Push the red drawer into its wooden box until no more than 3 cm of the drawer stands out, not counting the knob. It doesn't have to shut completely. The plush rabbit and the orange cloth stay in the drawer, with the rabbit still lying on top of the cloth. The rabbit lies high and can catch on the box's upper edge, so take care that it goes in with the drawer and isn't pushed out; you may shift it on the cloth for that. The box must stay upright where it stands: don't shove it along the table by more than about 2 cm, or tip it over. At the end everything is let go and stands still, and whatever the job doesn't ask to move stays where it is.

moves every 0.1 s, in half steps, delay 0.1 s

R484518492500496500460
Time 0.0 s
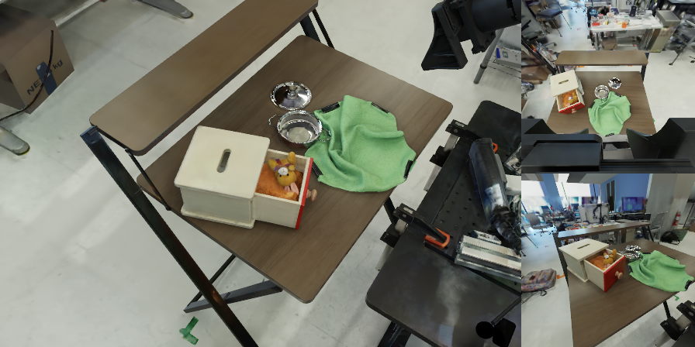C553 R573636411438565544559501581074

R468534483499490497460
R452556475499486497460
R443580468497482492461
R446590469494484490483
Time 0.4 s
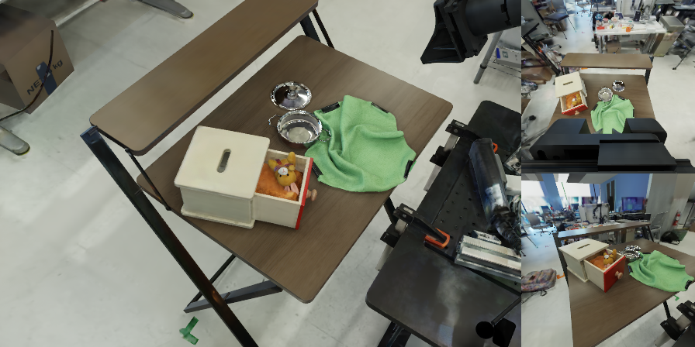C553 R568637408434563541554501584009

R446588474496484491500
R443582475497484492500
R444576473498484495500
R443580470498482495500
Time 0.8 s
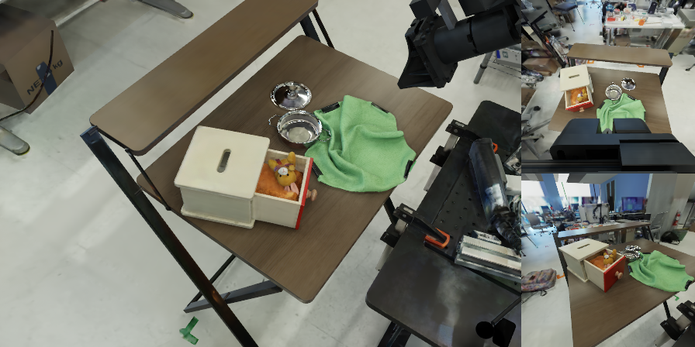C553 R559648404433566534546501589000

R446582469499482493500
R448580470499482493500
R446582469499482493500
R447584468499482493500
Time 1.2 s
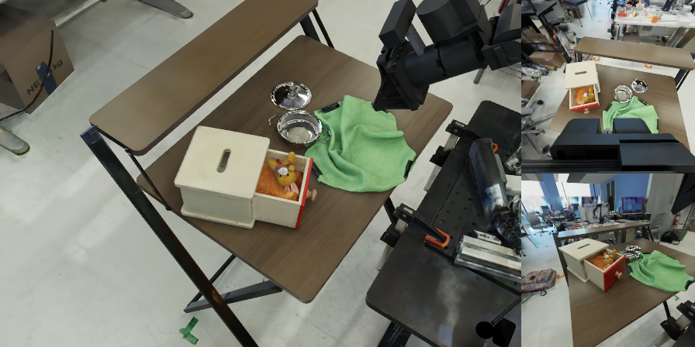C553 R550657400432567528539500592000

R449582469499482493500
R452582466499480493500
R458574469498482495500
R465564472498484495500
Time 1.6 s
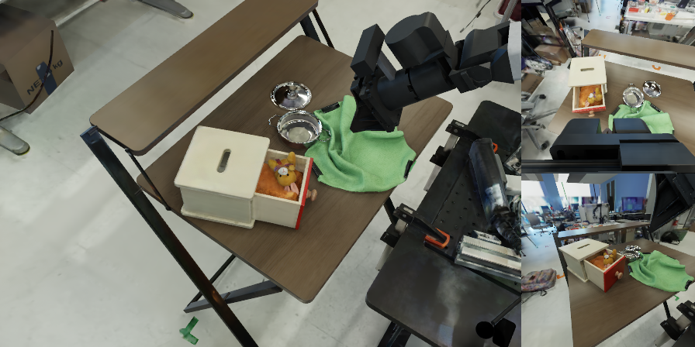C553 R541667396431569523531500595000

R470556475498486495500
R475548478498486495500
R478540482499488497500
R479532484499490497500
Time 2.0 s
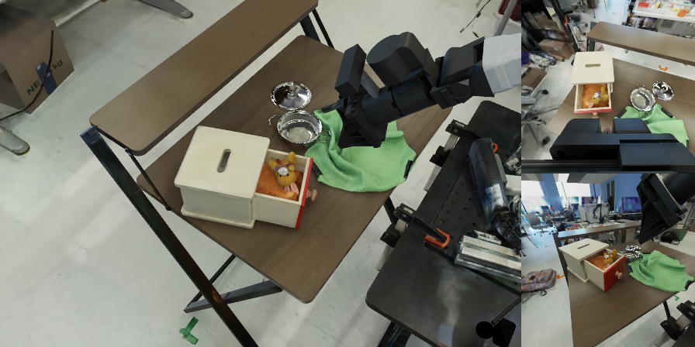C553 R537674393431570518526500597000

R481526485501490498500
R481526485499490497500
R482526486499492497500
R482528486499492497500
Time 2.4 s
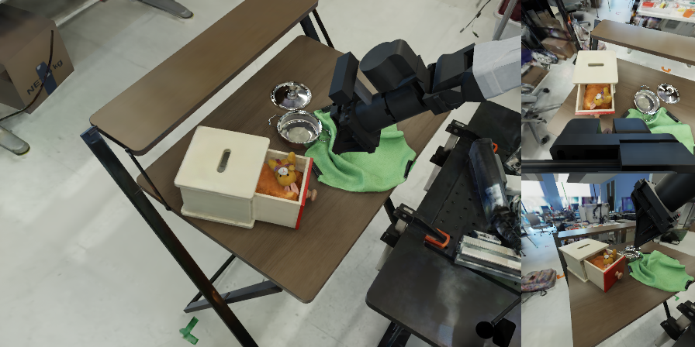C553 R535676392431570517523500597000

R487526486499492497500
R490522488499494497500
R494518490499494497500
R495516493499494497500
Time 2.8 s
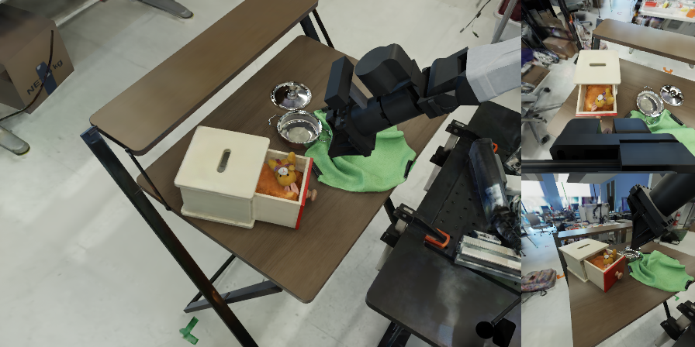C553 R533678391430570516522500598000

R496516491500496496500
R497518492500496496500
R499516493
R502512496
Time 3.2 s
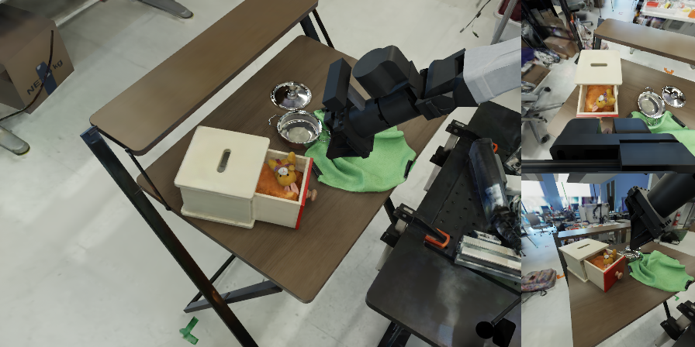C553 R532679390430570515520500598000

R503506499
hold
hold
R487508500
R471514503
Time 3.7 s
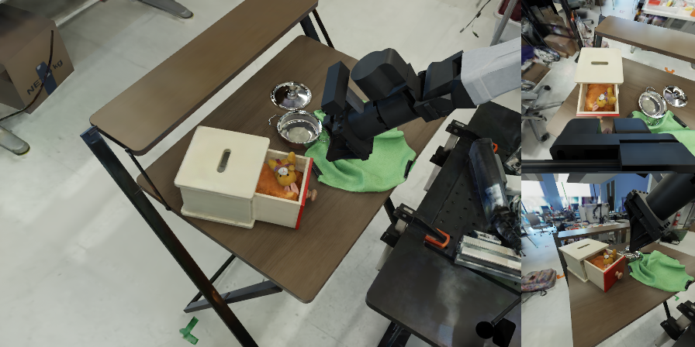C553 R532680390431571514520499598000

R448524504498500499500
R434528506
R441528505
R455528504
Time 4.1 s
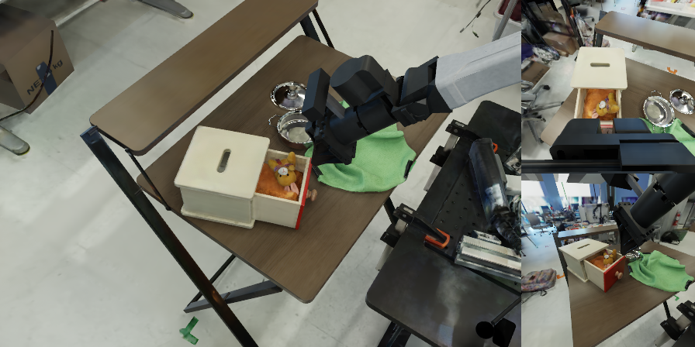C553 R525685391432572513519499598000

R469528504
R472530506
R469520508
R466508509
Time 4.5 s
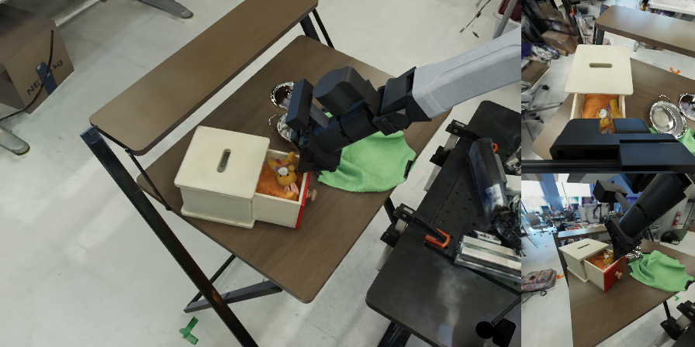C553 R520690391432572513518499598000

R463498510
R464496508
R474496507
R485500503
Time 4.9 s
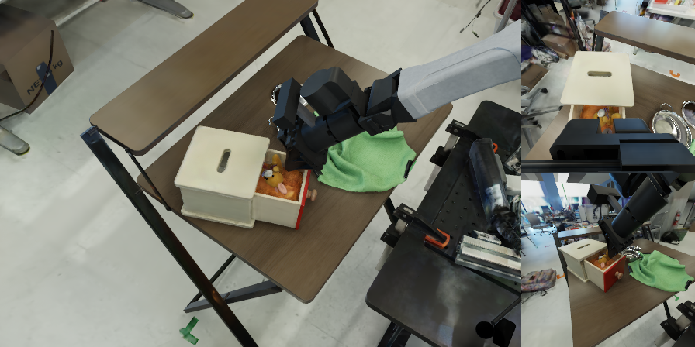C553 R513690393430570513518499598000

R515486497497502494500
R538470493497504494500
R556466489497504494500
R563456488
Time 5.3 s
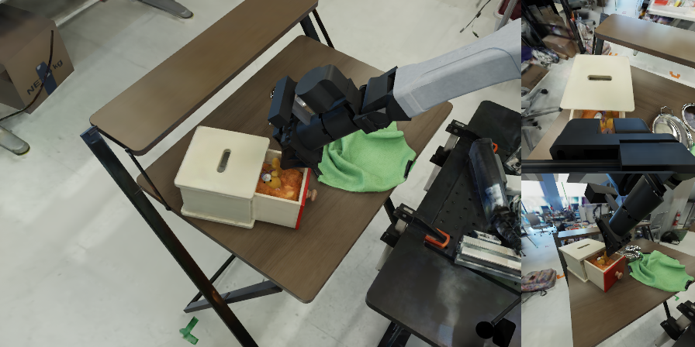C553 R513689393430571513518499598000

R557454490
R549462492
R543476496
R541486495
